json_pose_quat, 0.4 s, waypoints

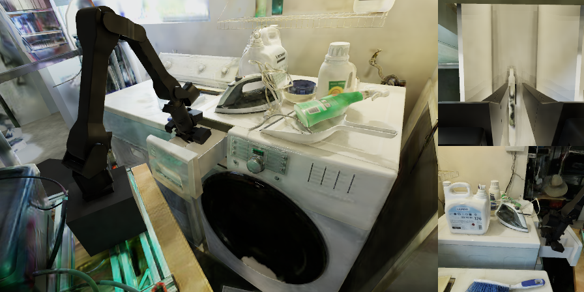R 320 183 -85, 25 12 -96, 41 -91 -1, 19. Camera 97 -487 358, 37 75 -55, 87 -49 -7
{"arm": {"position": [0.320, 0.183, -0.085], "rotation": [0.032, -0.968, -0.208, -0.135], "gripper": 0.019}}

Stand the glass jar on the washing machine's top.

{"arm": {"position": [0.319, 0.182, -0.074], "rotation": [0.032, -0.968, -0.209, -0.135], "gripper": 0.020}}
